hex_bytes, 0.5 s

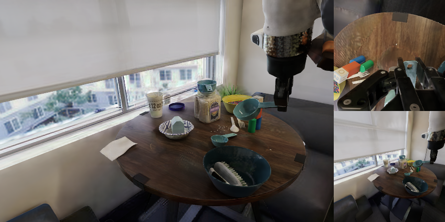R 305 202 485, 27 91 30, -51 40 -76, 22. Camera 413, -3 38 92, 100 7 0

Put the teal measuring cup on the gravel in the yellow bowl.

6F351B8716D679B8DFFF8
